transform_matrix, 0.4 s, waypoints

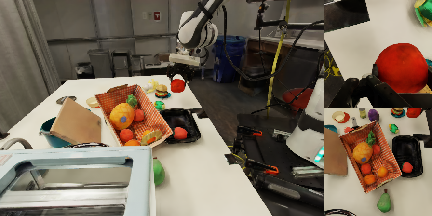R 516 -275 109, 16 -3 -99, 99 7 15, 69. Camera 391 572 434, 22 -85 -48, -97 -24 -2
matrix: -0.069 0.985 0.158 0.516 0.997 0.075 -0.033 -0.275 -0.044 0.155 -0.987 0.109; gripper: 0.069

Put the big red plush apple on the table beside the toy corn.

matrix: -0.075 0.984 0.163 0.525 0.996 0.082 -0.042 -0.281 -0.054 0.159 -0.986 0.066; gripper: 0.030
